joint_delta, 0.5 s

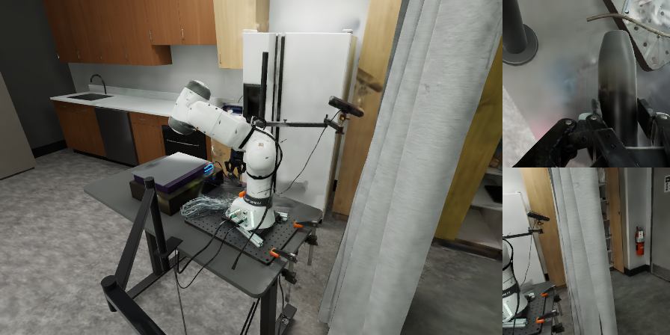R joints 32 -61 107 -130 64 95 -58, 222 310 53, -42 -21 -88, -82 50 28, 40. Camera -782 -490 727, 74 51 -43, 57 -82 0

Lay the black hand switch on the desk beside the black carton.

R473490555506528537497460
